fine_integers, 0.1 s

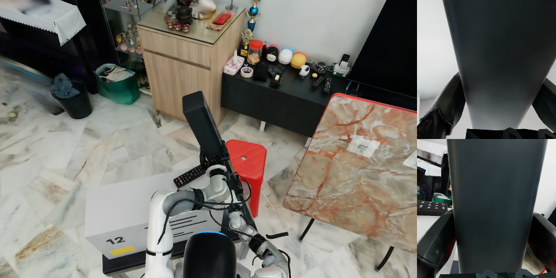R 411 -39 451, 96 24 12, 19 -93 32, 66. L 417 29 658, 98 18 -5, -19 94 -29, 66. Camera -144 6 1383, 63 4 -77, 8 -100 1
41051,-3910,45092,19631,5706,23034,6595,41702,2879,65770,-3889,15744,-863,6616

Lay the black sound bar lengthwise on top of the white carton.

42435,-2753,47595,19225,7845,22200,2461,42925,6995,67338,-5623,15552,-1493,2560
